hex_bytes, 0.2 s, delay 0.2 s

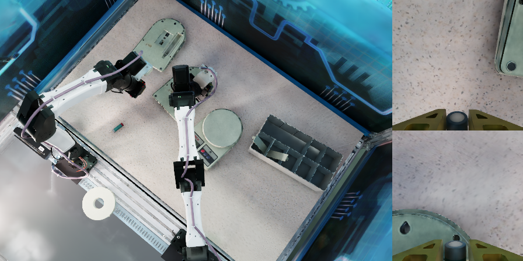R 41 1201 457, 53 68 51, 69 1 -72, 13. L -221 1175 434, 18 96 20, 79 -2 -62, 13. Camera 1281, 0 98 22, 100 0 0

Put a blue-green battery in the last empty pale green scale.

800800800800800800FFF95F7B286E8168387E0FFF
